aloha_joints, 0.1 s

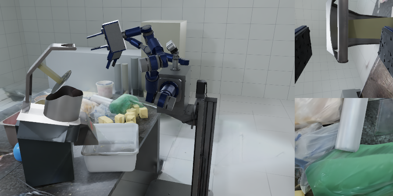R joints 8 77 123 -14 -31 84 -11, 743 -487 443, 42 -7 -90, -17 -99 0, 86. L joints -105 50 36 -113 -99 81 17, 440 412 788, 93 26 -24, -21 -14 -97, 57. Torso joints 681. Base. Head 13 37. Camera -231 1670 985, 26 -90 -34, -96 -28 0
[-1.833, 0.873, 0.634, -1.968, -1.723, 1.414, 0.301, 0.66, 0.141, 1.337, 2.141, -0.242, -0.544, 1.470, -0.197, 1.00, 0.681, 0.000, 0.000, 0.000, 0.224, 0.645]

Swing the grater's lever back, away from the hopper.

[-1.761, 0.862, 0.671, -1.959, -1.633, 1.348, 0.293, 0.65, 0.141, 1.337, 2.141, -0.242, -0.544, 1.470, -0.197, 1.00, 0.681, 0.000, 0.000, 0.000, 0.224, 0.643]
